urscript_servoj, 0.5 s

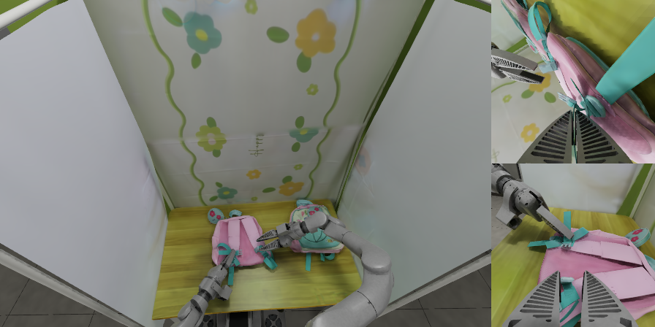R joints 23 -62 -128 -84 55 25 56, 464 -114 102, -6 80 -59, 99 14 9, 38. L joints 109 30 17 -133 111 -2 -11, 435 26 86, 85 -46 -24, 8 57 -82, 3. Camera -46 -18 1259, 68 -2 -73, -2 -100 1
servoj([0.4073, -1.0904, -2.2406, -1.4682, 0.9558, 0.4391, 0.9739]) # right
rq_move(175) # right
servoj([1.9020, 0.5240, 0.2957, -2.3237, 1.9400, -0.0404, -0.1904]) # left
rq_move(248) # left

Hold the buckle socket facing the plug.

servoj([0.3478, -1.0845, -2.2173, -1.4312, 0.9706, 0.4700, 0.9945]) # right
rq_move(172) # right
rq_move(255) # left
